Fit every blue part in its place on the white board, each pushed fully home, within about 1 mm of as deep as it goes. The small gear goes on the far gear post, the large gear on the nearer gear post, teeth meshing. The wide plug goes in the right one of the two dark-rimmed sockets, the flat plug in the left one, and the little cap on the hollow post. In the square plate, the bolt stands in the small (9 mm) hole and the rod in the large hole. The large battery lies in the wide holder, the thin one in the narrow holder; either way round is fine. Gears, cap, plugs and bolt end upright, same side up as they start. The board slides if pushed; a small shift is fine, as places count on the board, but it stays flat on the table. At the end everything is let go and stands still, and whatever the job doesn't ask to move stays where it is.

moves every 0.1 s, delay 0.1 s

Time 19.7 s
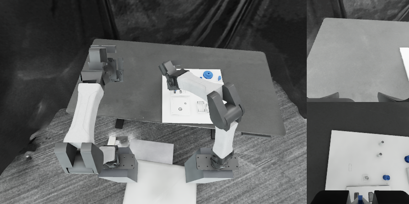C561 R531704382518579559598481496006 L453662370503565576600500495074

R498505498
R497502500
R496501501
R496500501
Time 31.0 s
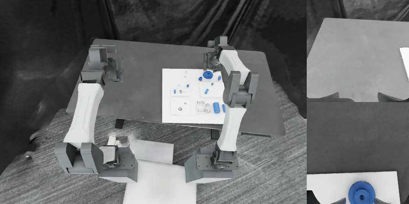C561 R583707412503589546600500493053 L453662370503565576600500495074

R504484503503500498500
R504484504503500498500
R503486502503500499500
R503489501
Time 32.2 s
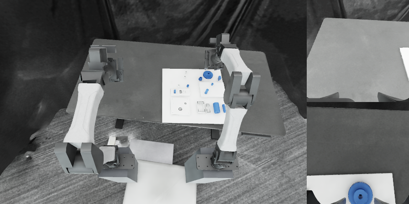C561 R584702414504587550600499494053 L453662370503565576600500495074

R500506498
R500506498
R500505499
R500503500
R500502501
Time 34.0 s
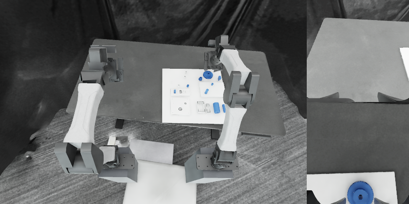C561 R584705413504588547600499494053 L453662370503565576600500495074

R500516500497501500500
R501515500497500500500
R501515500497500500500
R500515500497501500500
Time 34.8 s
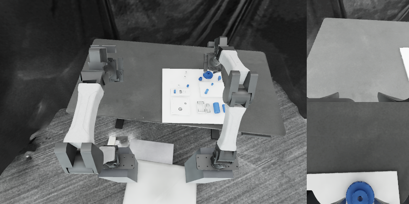C561 R584708412504589545600499493053 L453662370503565576600500495074

R500509501
R500508501
R500504502
R500498503
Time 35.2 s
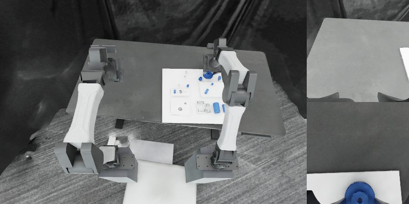C561 R584712412504590542600499493053 L453662370503565576600500495074

R500496503
R499497502
hold
hold
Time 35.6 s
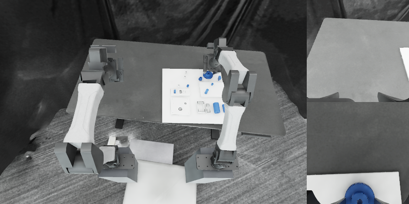C561 R584711412504590543600499493053 L453662370503565576600500495074

R500499500500500500460
R500499500500500500460
R500500500500500500461
R500500500500499500472
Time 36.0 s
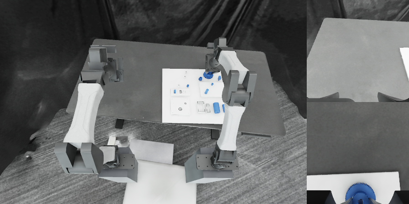C561 R584711413504590543600499493029 L453662370503565576600500495074

R500500500500499500472
R500500500500499500472
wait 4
R500496500
R500492500502500500490
R500481500504500499490
R500470499506500499490
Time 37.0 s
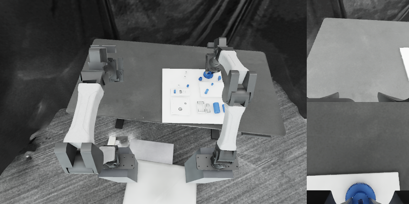C561 R584710413504590544600499493029 L453662370503565576600500495074

R498457499509499499490
R496445499512499499490
R486445497512497500490
R479453495511495500490
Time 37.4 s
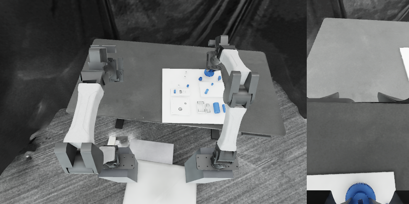C561 R584701413505587550600499493029 L453662370503565576600500495074

R464471493508492500490
R455485490504490500490
R460492490503491500490
R462491490503491500490
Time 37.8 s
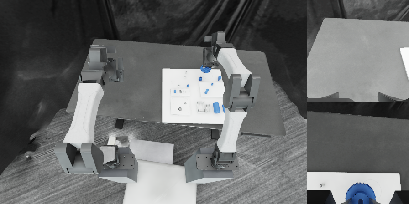C561 R572697412500585553600499502029 L453662370503565576600500495074

R463487491504492500490
R459482492506491501490
R455481492507490501490
R455482491506490501490
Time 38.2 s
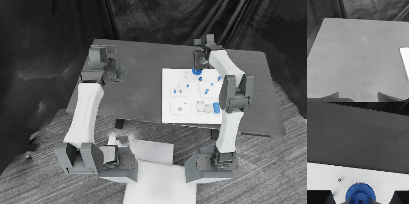C561 R560698410495584553599499511029 L453662370503565576600500495074

R468484494505493501490
R477488495504495501490
R481491495503496501490
R487497496502498500490
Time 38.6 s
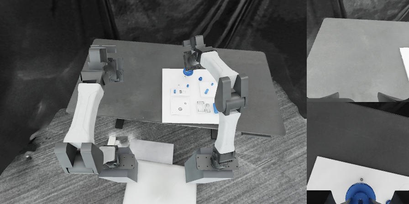C561 R550697408490584554598499519029 L453662370503565576600500495074

R493502496501499500490
R494507496499499500490
R496511496
R498513496497500499490
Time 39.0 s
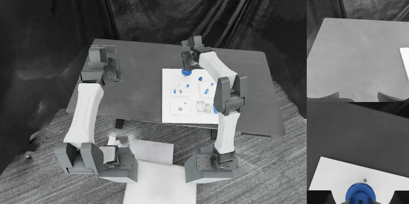C561 R548697408489583554598499520029 L453662370503565576600500495074

R498514496497500499490
R499517495496500499490
R498515495497500499490
R498512496
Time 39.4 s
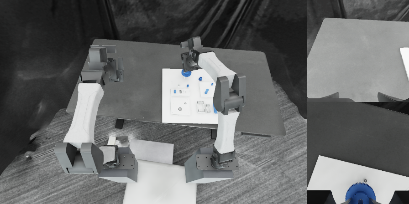C561 R548700408490584553598499521029 L453662370503565576600500495074

R498511496498500500490
R498511496
R498511495
R498510495
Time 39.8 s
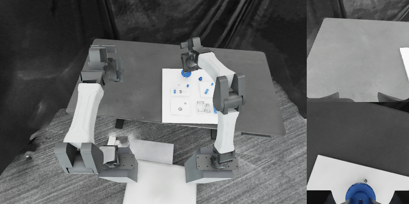C561 R548701408490585552598499521029 L453662370503565576600500495074

R498509495
R498509495
R498509495
R499508495
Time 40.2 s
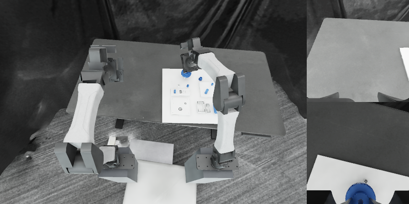C561 R548702408490585552598499521029 L453662370503565576600500495074

R499504497
hold
hold
hold
